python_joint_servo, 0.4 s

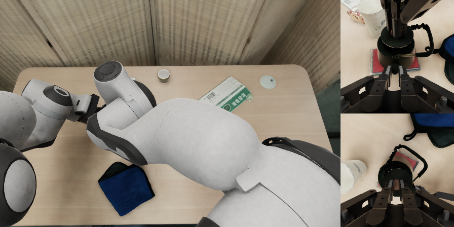R joints 28 26 8 -110 -5 134 150, 510 112 120, 0 -1 -100, -41 91 -1, 11. L joints 6 29 1 -119 -50 118 99, 524 178 69, -13 -70 -71, -98 18 0, 13. Camera 185 -21 878, 43 -2 -90, -5 -100 0
right.servo_j([0.496, 0.445, 0.136, -1.915, -0.094, 2.347, 2.612])
right.gripper.move(0.011)
left.servo_j([0.108, 0.497, 0.021, -2.069, -0.880, 2.055, 1.731])
left.gripper.move(0.013)

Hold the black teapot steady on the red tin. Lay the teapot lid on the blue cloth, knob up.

right.servo_j([0.506, 0.290, 0.179, -2.086, -0.075, 2.365, 2.585])
right.gripper.move(0.000)
left.gripper.move(0.000)
